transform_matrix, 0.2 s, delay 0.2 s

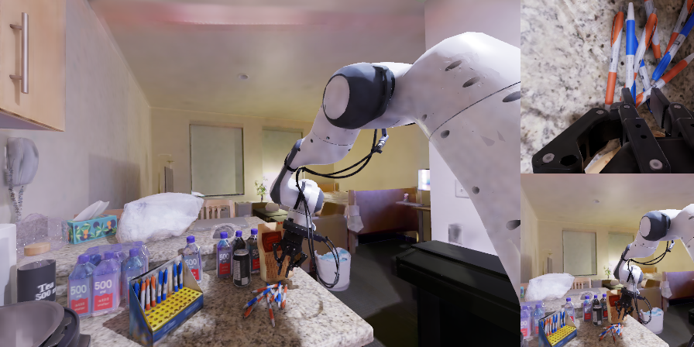R 555 -225 68, 9 40 -91, 73 60 33, 23. Camera 113 326 417, 70 -71 1, -71 -70 -2
matrix: -0.678 0.729 0.094 0.555 0.697 0.598 0.396 -0.225 0.232 0.334 -0.913 0.068; gripper: 0.023

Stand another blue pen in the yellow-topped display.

matrix: -0.677 0.728 0.106 0.558 0.701 0.593 0.397 -0.221 0.226 0.343 -0.912 0.048
